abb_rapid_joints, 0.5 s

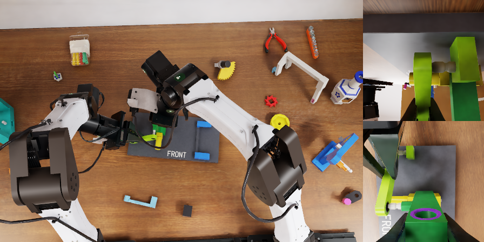R joints 40 123 109 -61 -13 -42, 351 83 125, 5 33 -94, 99 -14 0, 28. L joints 2 113 69 -56 49 -74, 311 136 63, -10 -77 -63, 99 -14 1, 9. Camera 33 35 906, 36 -2 -93, -4 -100 1
T_ROB_R: MoveAbsJ [39.5,123.3,109.2,-61.1,-12.8,-41.6], vmax, fine, tool0;
T_ROB_R: g_MoveTo 28.0;
T_ROB_L: MoveAbsJ [1.9,113.3,68.5,-55.5,48.9,-74.0], vmax, fine, tool0;
T_ROB_L: g_MoveTo 9.4;

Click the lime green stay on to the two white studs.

T_ROB_R: g_MoveTo 14.1;
T_ROB_L: MoveAbsJ [1.4,114.2,69.9,-56.1,48.9,-74.0], vmax, fine, tool0;
T_ROB_L: g_MoveTo 0.0;
